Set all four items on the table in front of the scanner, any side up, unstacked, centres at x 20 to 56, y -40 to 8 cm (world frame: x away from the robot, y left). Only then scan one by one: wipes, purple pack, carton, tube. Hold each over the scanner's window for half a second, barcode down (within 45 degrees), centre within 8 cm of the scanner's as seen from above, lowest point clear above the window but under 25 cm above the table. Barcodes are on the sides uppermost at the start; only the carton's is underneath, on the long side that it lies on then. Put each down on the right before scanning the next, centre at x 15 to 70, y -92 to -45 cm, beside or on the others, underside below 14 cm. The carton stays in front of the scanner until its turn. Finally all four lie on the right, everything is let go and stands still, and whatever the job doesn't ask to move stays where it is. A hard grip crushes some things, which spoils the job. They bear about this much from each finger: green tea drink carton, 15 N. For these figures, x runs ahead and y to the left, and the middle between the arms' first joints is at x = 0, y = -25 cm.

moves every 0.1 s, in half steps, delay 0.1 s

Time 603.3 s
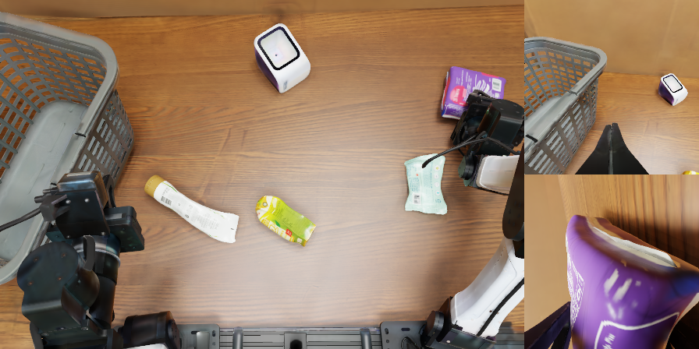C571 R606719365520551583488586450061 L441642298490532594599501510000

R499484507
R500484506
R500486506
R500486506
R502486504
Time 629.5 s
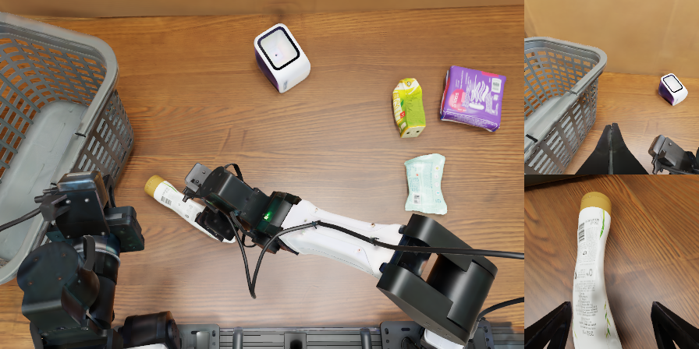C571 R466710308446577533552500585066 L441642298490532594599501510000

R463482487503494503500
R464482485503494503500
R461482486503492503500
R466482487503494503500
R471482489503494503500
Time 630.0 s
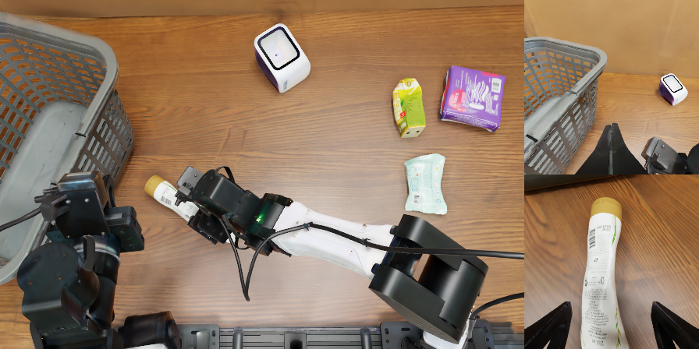C571 R463710307445577532550500587066 L441642298490532594599501510000

R476482491
R479482491
R479484491
R479484491
R481486493
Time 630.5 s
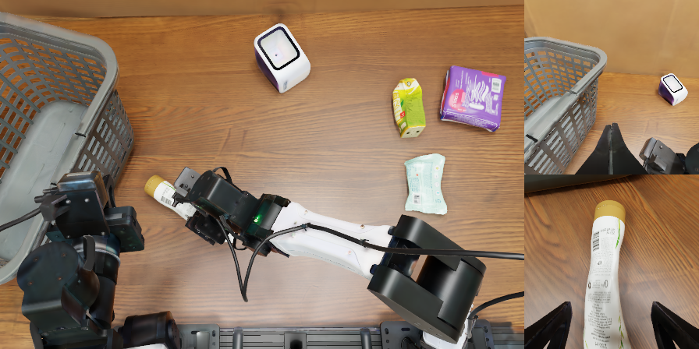C571 R461709307444577532549499587066 L441642298490532594599501510000

R490492496
R496498499
hold
hold
hold
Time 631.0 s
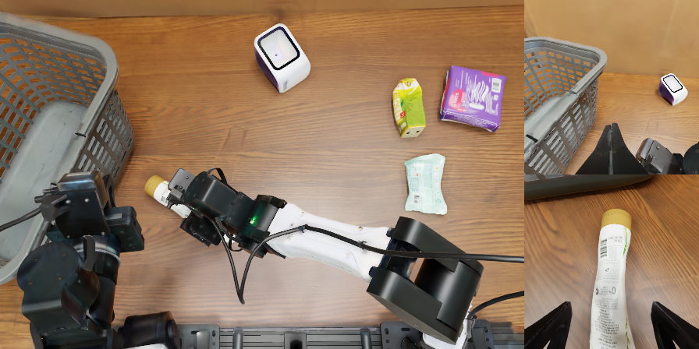C571 R460708306443576531548499588066 L441642298490532594599501510000

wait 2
R489516506
R476534513
R464554518
R462556519
R469540515
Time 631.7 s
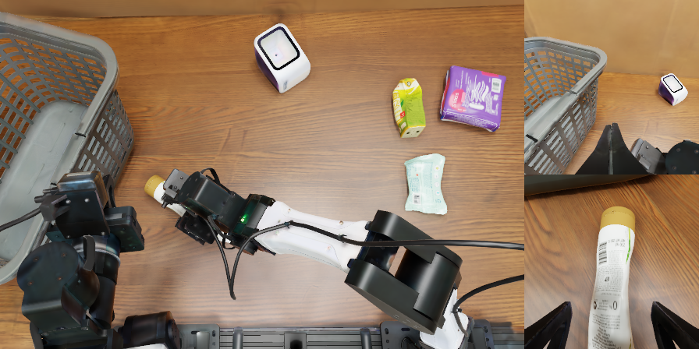C571 R456714308444577531548499588066 L441642298490532594599501510000

R473528513
R475520515
R476520513
R483520509
R487516507
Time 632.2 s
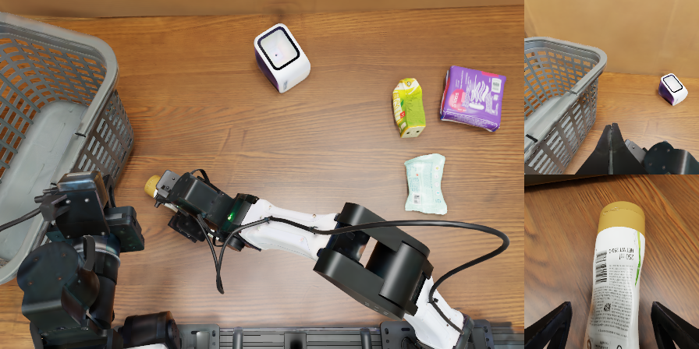C571 R451722310444577531547500588066 L441642298490532594599501510000

R487512507
R487510507
R487512507
R489510506
R492508506
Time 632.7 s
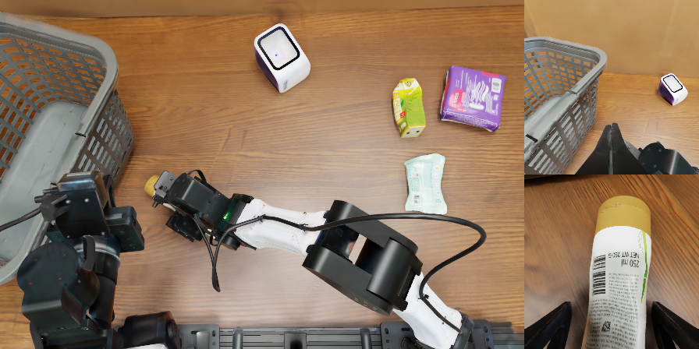C571 R449725311444577531547500588066 L441642298490532594599501510000

R492504506
R493502504500502503494
R494500503500502503494
R497500503500502503488
R497500503500502503488
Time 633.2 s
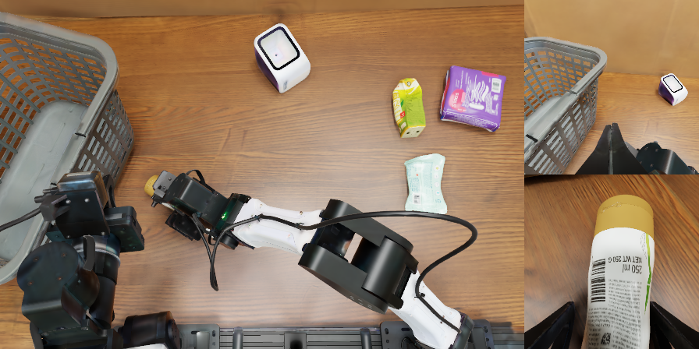C571 R448726311444577531547500588058 L441642298490532594599501510000

R497500503500502503488
R497500503500502503488
R499502501501502501488
R501504501500502500488
R503504500500502500488
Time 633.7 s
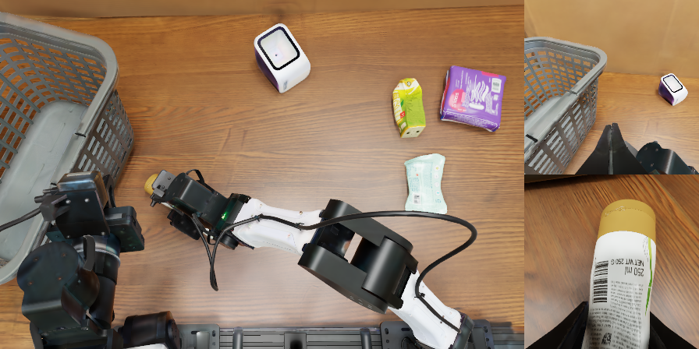C571 R447725312443576531547500588037 L441642298490532594599501510000

R503504500499502499488
R503506500499500499488
R503506500499500499488
R504506498500500497494
R504506498500500497494
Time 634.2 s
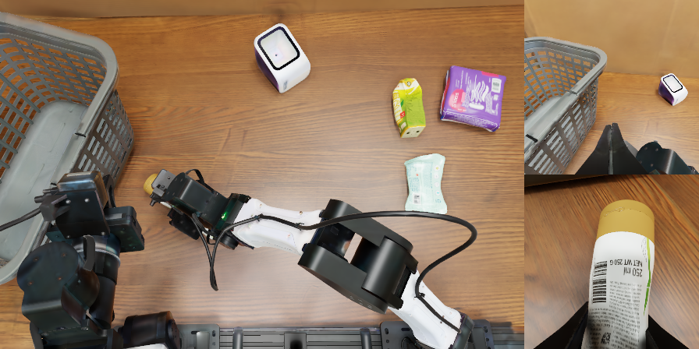C571 R447725312443576531548500588032 L441642298490532594599501510000

R504506498500500497494
R504506498500500497504
R503506500
R503506500
R503506500
R503506500
R503506500
R503506500
R503504500
R503506500
R503504500
R503504500
R501498501503500503500
R500492503503500506500
R499484501506500508500
R499476501506500511500
